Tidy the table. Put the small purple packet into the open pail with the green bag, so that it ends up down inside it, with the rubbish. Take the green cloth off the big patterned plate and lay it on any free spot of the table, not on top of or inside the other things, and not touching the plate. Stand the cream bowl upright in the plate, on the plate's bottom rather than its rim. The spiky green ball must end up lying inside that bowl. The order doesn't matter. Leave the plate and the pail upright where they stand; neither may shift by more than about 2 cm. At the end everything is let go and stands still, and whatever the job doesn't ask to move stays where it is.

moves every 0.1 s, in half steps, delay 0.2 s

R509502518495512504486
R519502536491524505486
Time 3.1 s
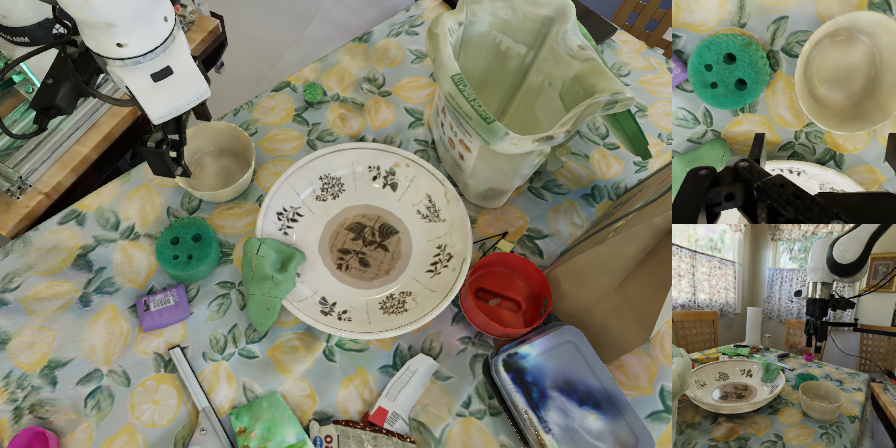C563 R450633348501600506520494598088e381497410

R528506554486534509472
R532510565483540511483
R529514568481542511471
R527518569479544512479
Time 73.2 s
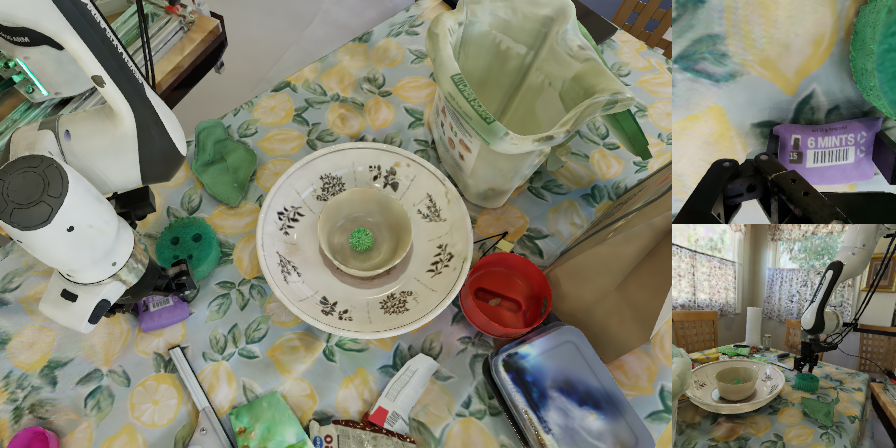C563 R430677305501600499595500532069e405520368

R501506502503500501460
R501506502
R501506502
R501506502
R501506502
R500506500
R500506500
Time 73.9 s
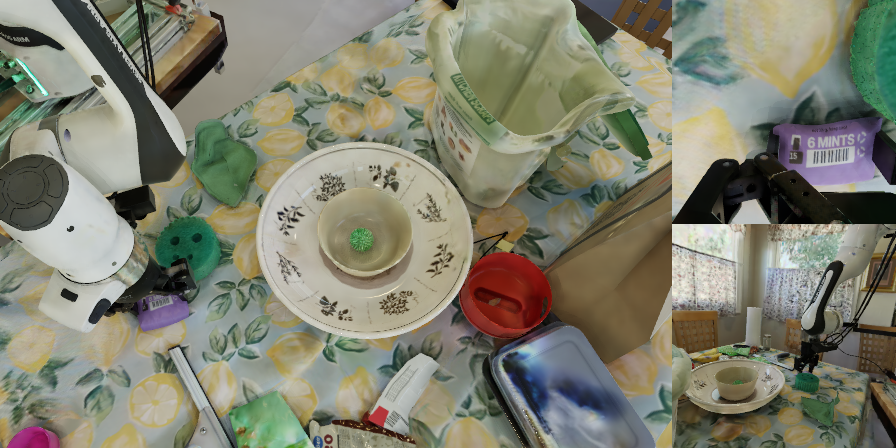C563 R430677305501600500595500532069e405520368

R500498500
R499490498
R499480498
R499470498
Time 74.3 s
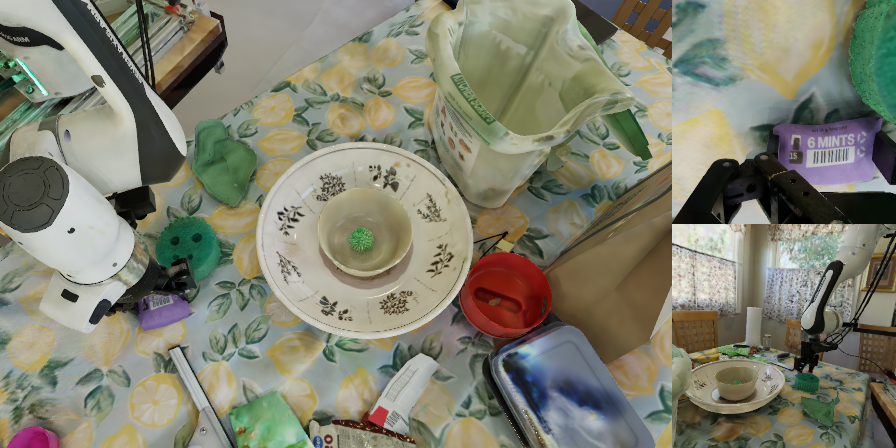C563 R430677306500600500595499532069e405519368

R499470498
R501470496
R498474494
R497478492
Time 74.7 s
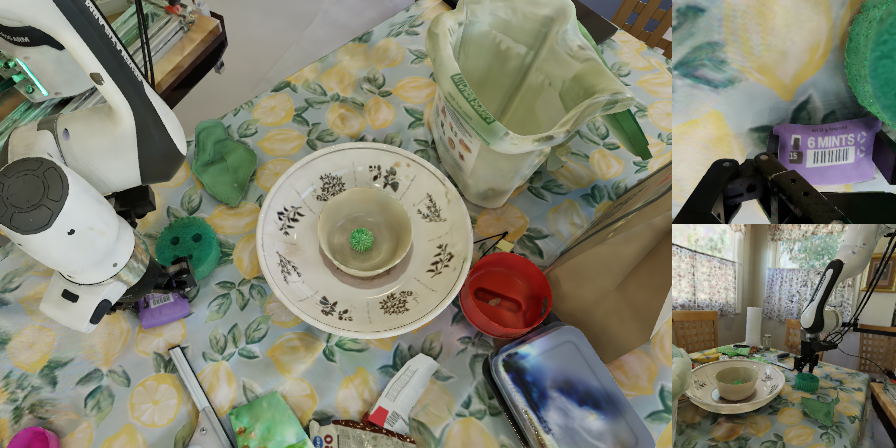C563 R430676306500600502595499532069e404519369

R495480493
R495480493
R496482495
R497486499
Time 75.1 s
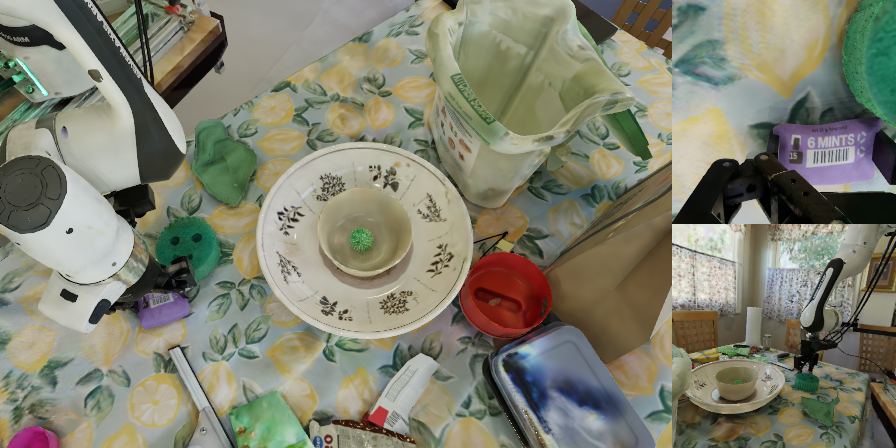C563 R430675306500600501595499532069e404518369

R497492503
R496498506
R498502505
hold
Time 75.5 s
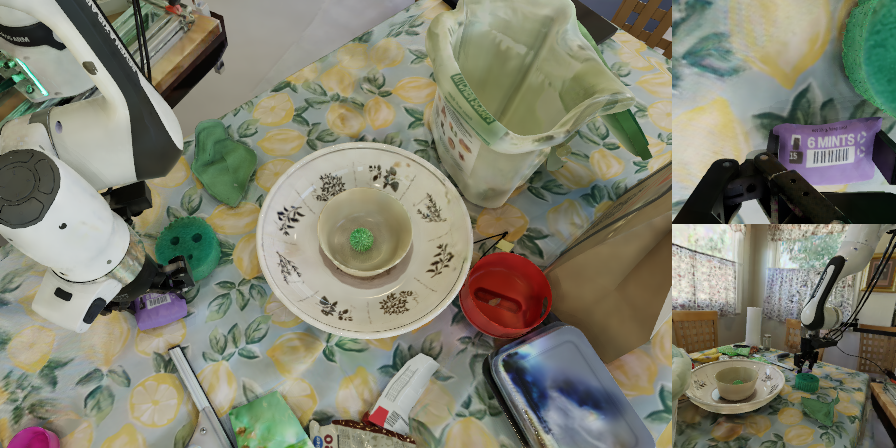C563 R430673305500600500595499532069e404517370

hold
hold
hold
hold
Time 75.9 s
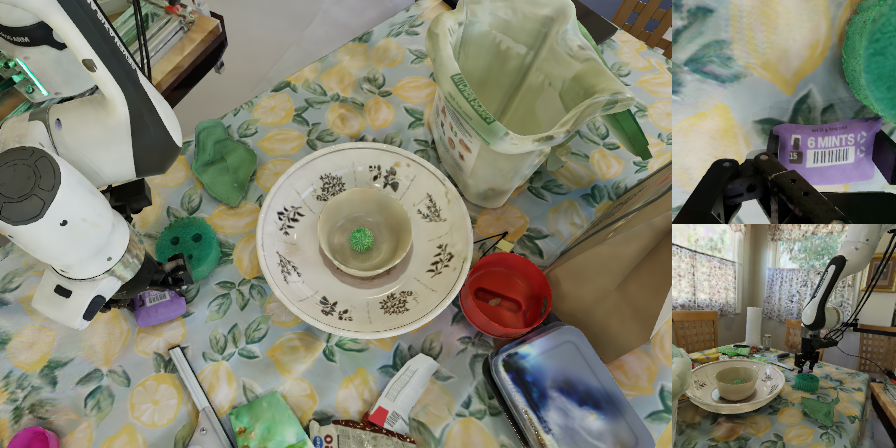C563 R430673306500600501595500532069e404517371

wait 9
R501482497
R501464497
R520430508500490500490
R539400520500480500490
R566390540503472501490
R583388557504470501490
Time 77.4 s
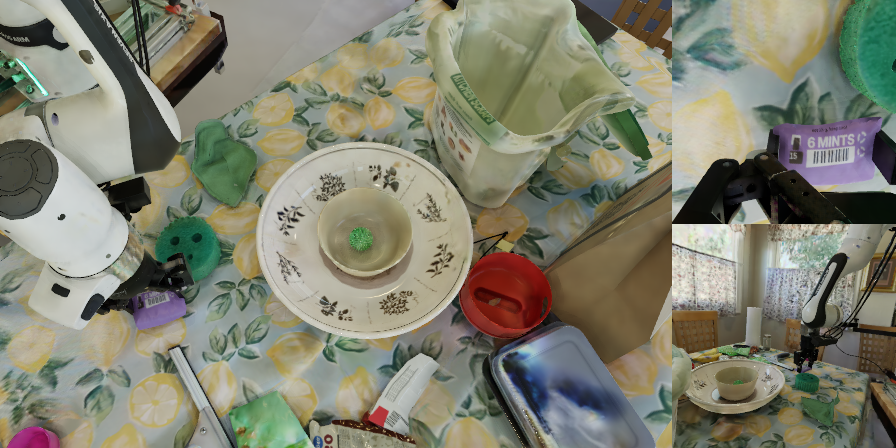C563 R432669304500600499594500534069e403515373

R583406563504472501490
R574424562504474501490
R563440556505476502490
R560450553505478502490
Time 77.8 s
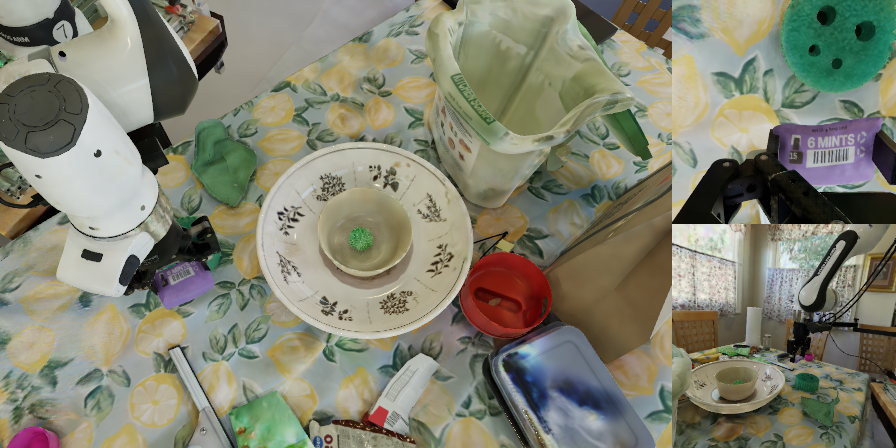C563 R447653310501600498587500550069e401508383

R561452550505478502490
R566452546505478502490
R570452545503478503490
R573452543503478503490
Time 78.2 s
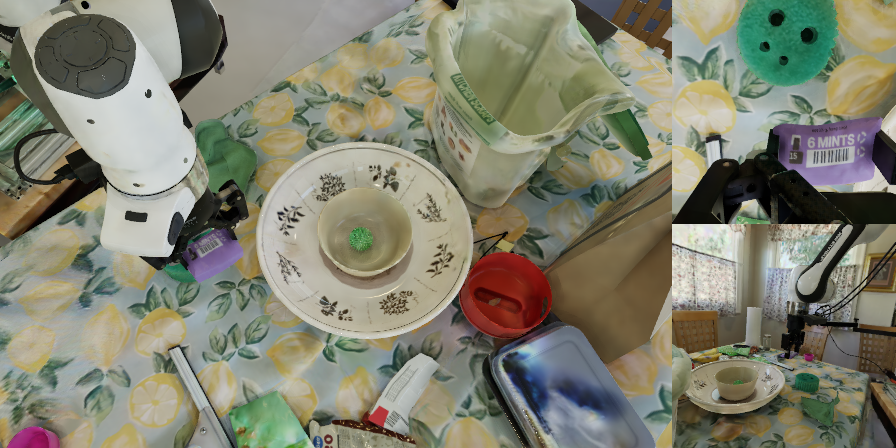C563 R457646317501600499580500559069e400506388

R573454543503478503490
R573454543505476502490
R573454543505476502490
R573456543503476503490
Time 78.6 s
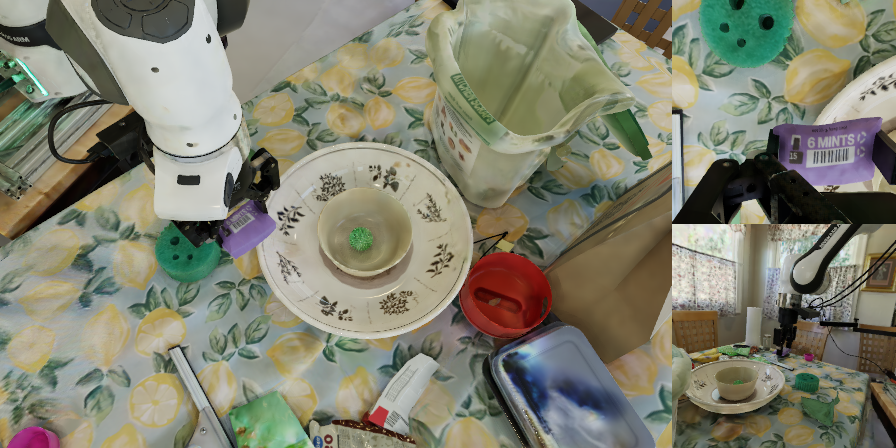C563 R469640323501600498573500568069e401505392

R573458543503474503490
R573458543503474503490
R573460543503474503490
R573462542503474503490
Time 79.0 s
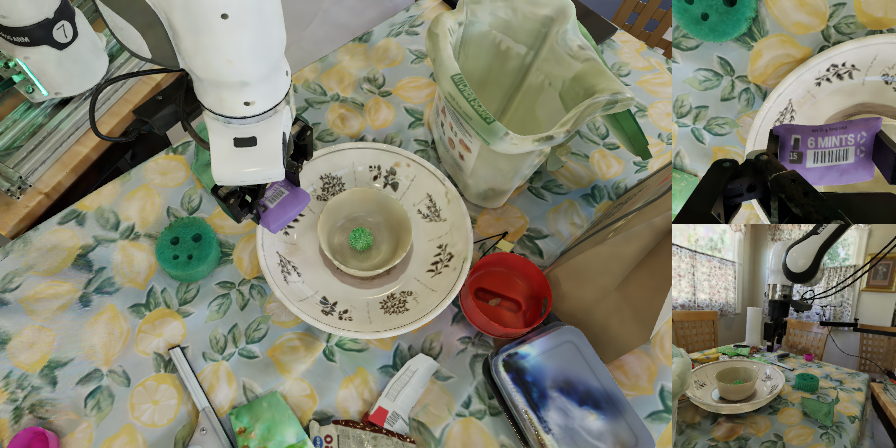C563 R479635329501600498566501575069e402505394

R575464541505474502490
R577468542506472504490
R579470541506472504490
R581474541504472505490
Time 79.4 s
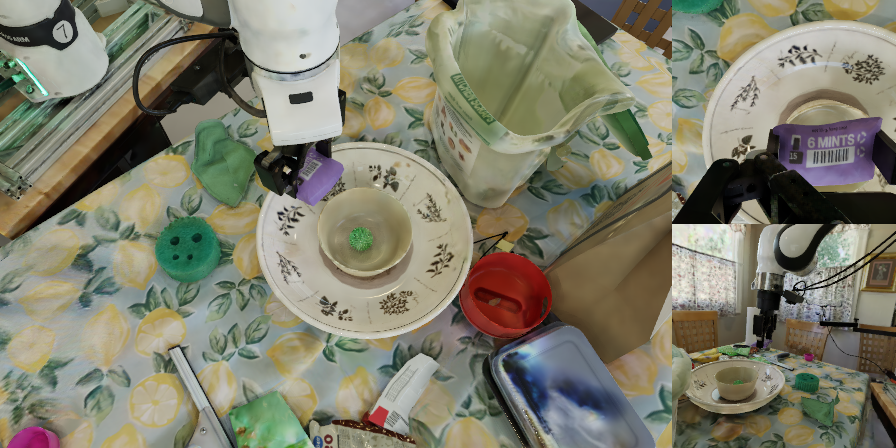C563 R492628336502600498557501582069e404505395

R583478540504472505490
R583480540504472505490
R583480540504472505490
R585480539504472505490
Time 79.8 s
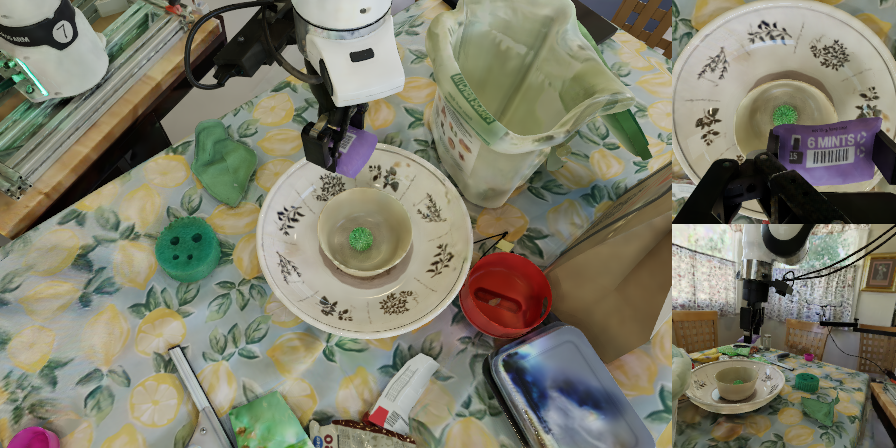C563 R504624343502600498547501588069e408506396

R585480539506472504490
R585482539506472504490
R585482539506472504490
R587484540504472505490
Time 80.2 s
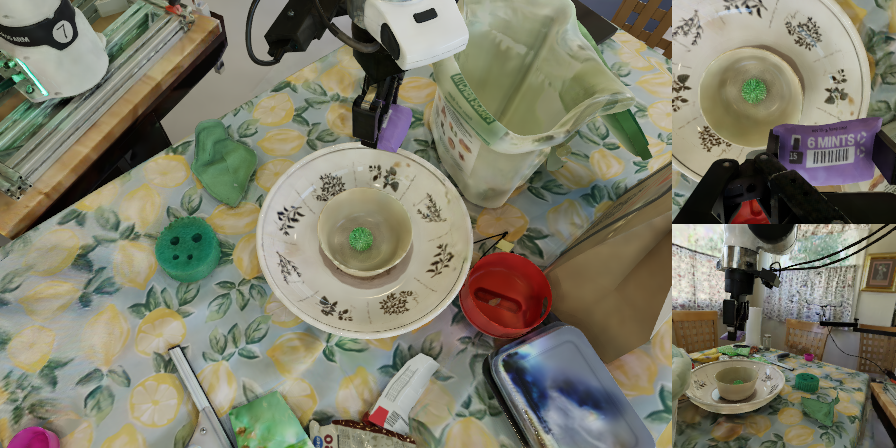C563 R516620349502600498536501593069e413509396

R588486542504470505490
R588488542504470505490
R590490542504472505490
R590492542504472505490
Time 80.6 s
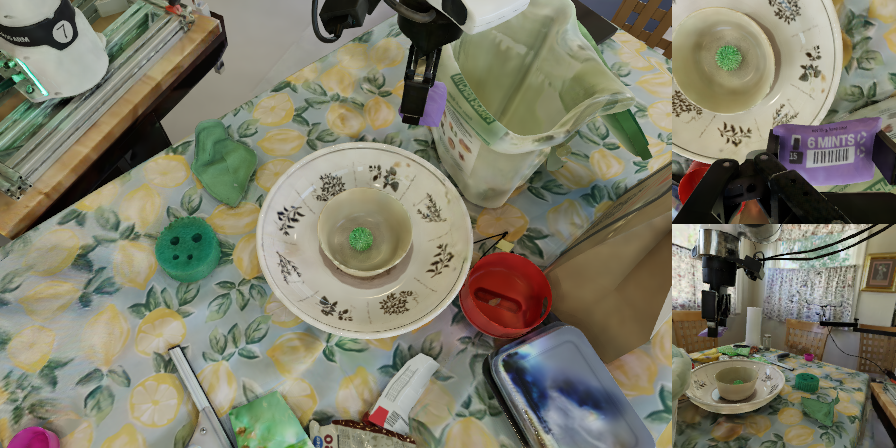C563 R528616356502600498525502597069e419513395

R590494542506472504490
R590498542506472504490
R592500541506472504490
R592506541504472505490
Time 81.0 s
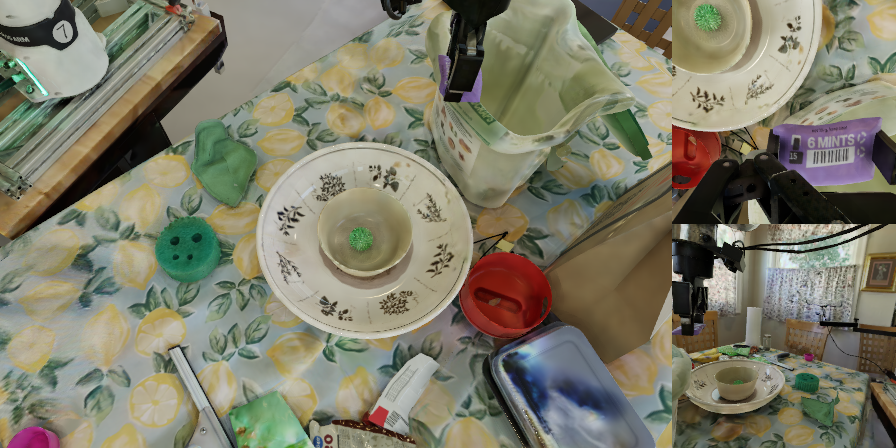C563 R539614362502600498515502599069e425518395

R592510543504470505490
R590522542504472505490
R587532539506472504490
R567548527506476504490
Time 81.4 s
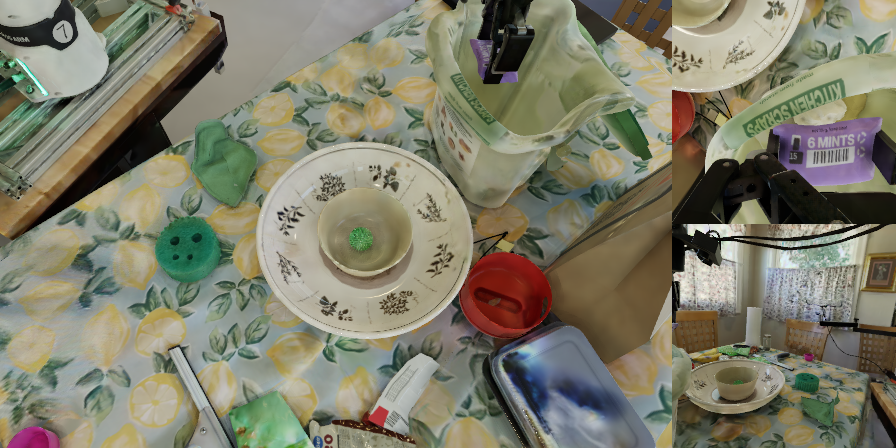C563 R553614370501600497501503600069e435527396

R549562516505480502490
R527578505505486502490
R513588502505490502490
R510594498504492501490
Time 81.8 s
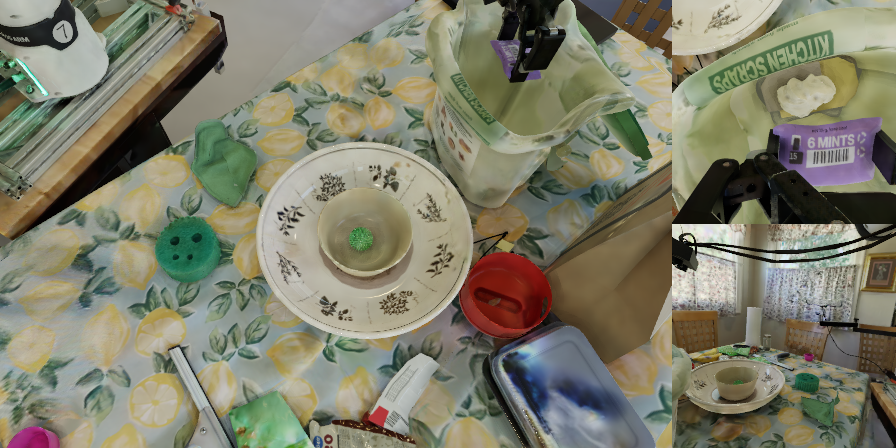C563 R560620373501600498494502600068e442536396

R508598499504494501490
R506600500504494501490
R504594499504494499490
R502572499504494499490
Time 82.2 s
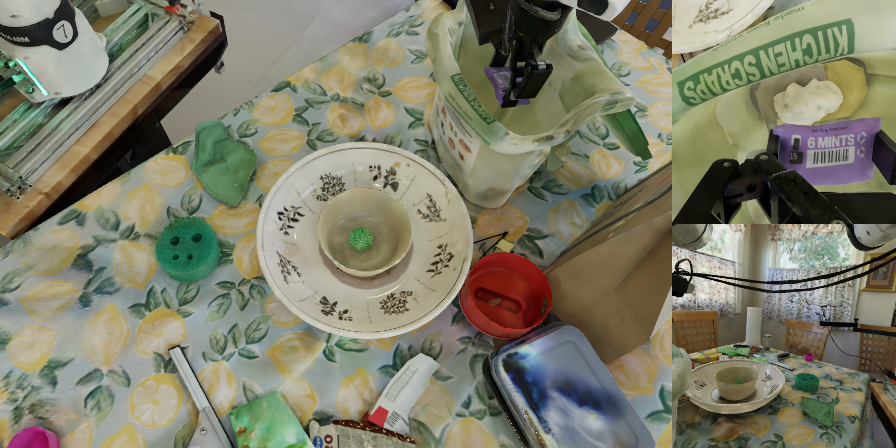C563 R561633373500600498492501600068e445542395

R499560498502494499490
R497550497
R497546497
R497542497
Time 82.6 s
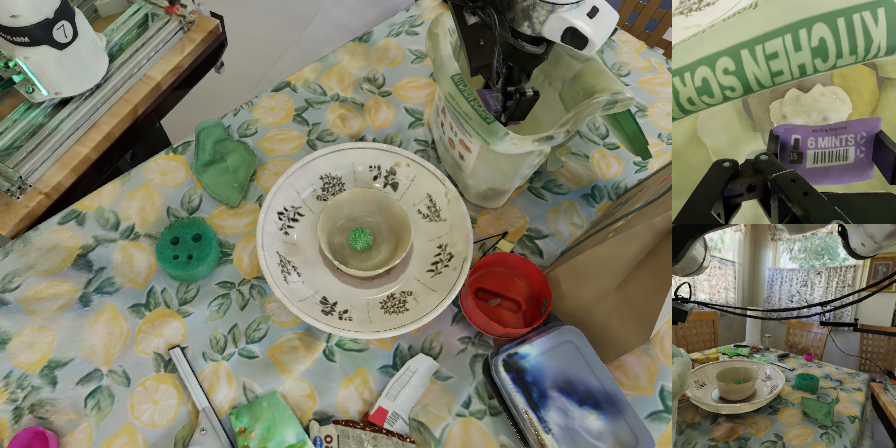C563 R562645374500600499492501600068e447547395

R497538497
R495532498
R497530497
R497528497
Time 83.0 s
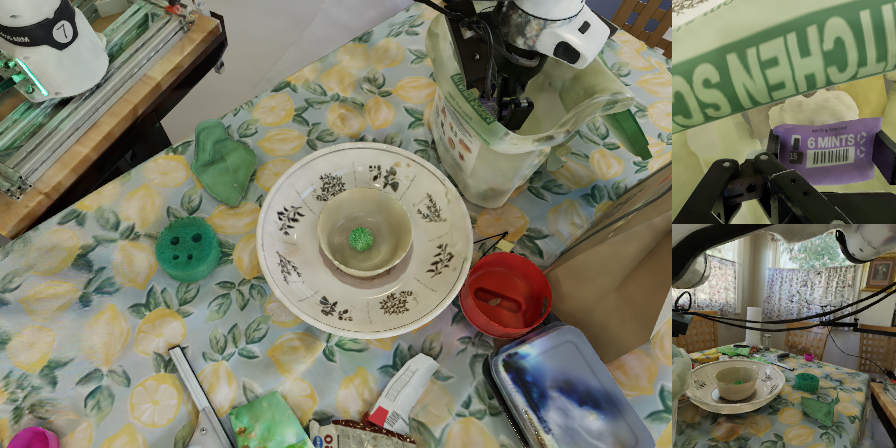C563 R562650374500600499492501600068e448550394

R497528497
R497528497
R497522497
R497516497
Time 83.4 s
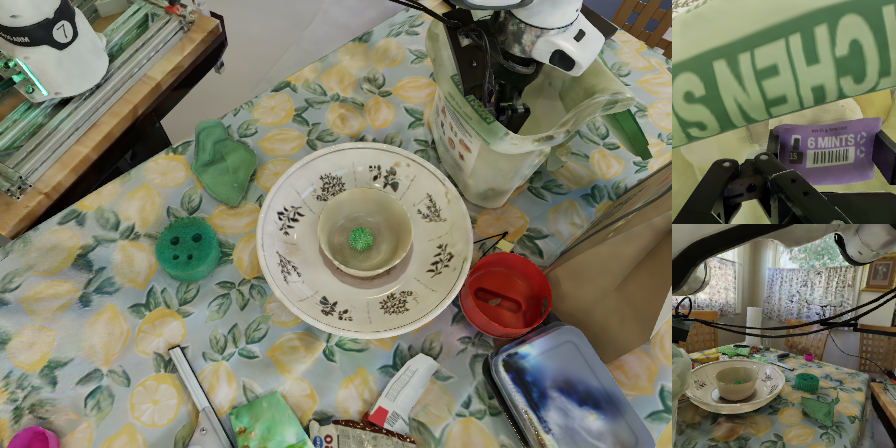C563 R562652374500600499492501600068e448551394

R497512497
R497510497
R497508499
R498506501
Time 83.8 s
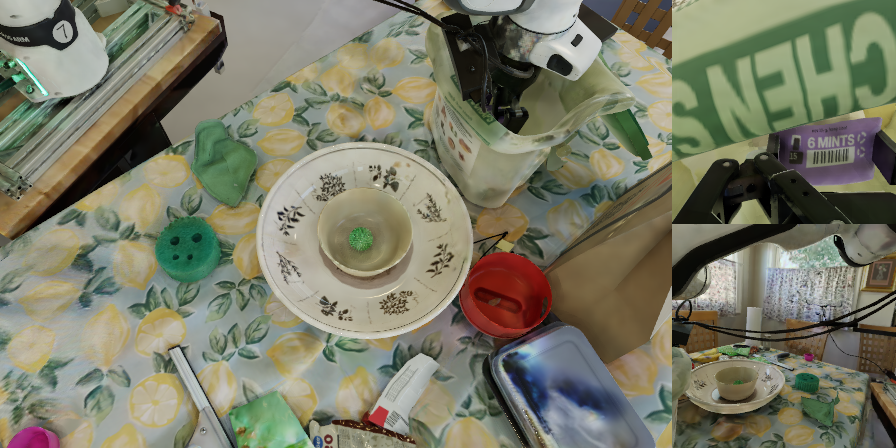C563 R562653373500600499491501600068e449551394

R499504503
hold
hold
hold
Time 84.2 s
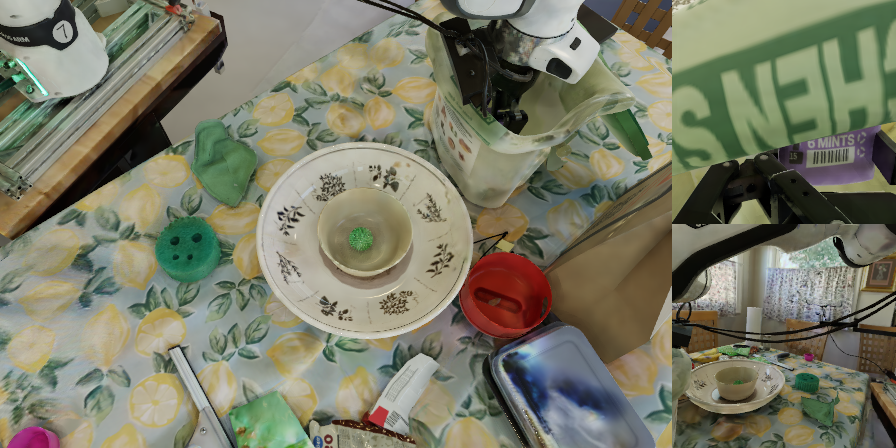C563 R561654373500600499489501599068e449552394

hold
hold
hold
hold
hold
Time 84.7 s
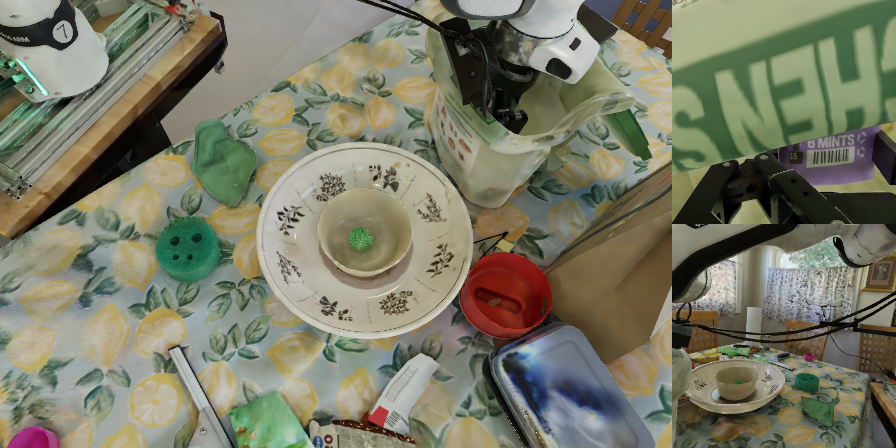C563 R562654373500600499490501599068e449552394

R498498501500500500519
R498498501500500500519
R498498501500500500519
R498496501500500500512
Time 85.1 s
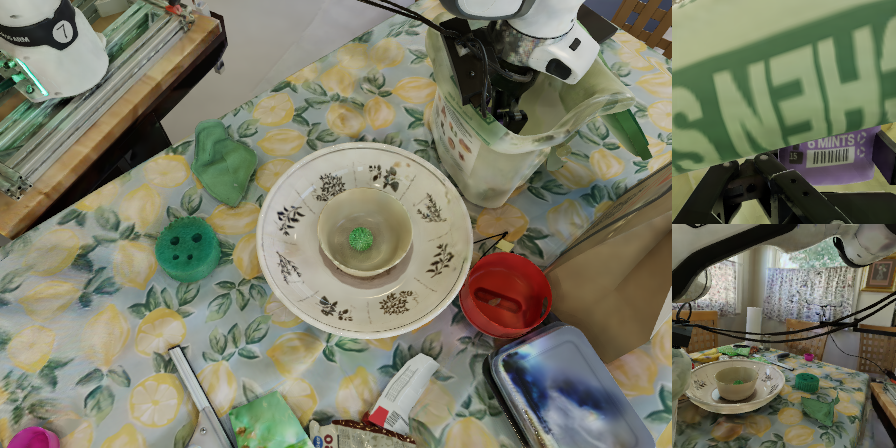C563 R562654373500600500490500599075e449552394

R498474501
R498452501
R497410499
R494374500
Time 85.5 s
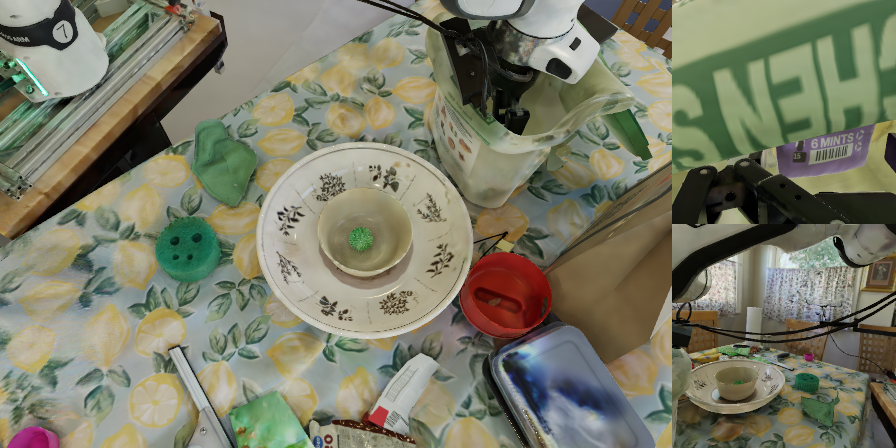C563 R562653373501600500490500599087e448550394

R488346502
R484334504
R486336503
R489346504
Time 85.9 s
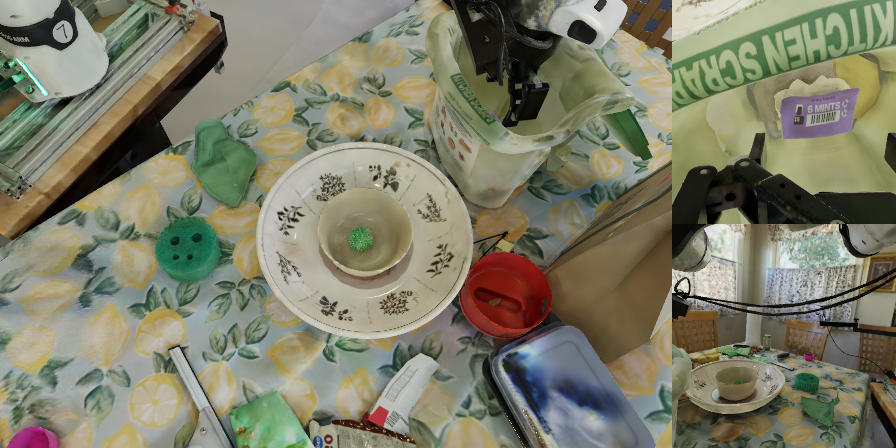C563 R563637373502600499490501599087e446545395

R491380503
R492412503
R494454502
R496482499
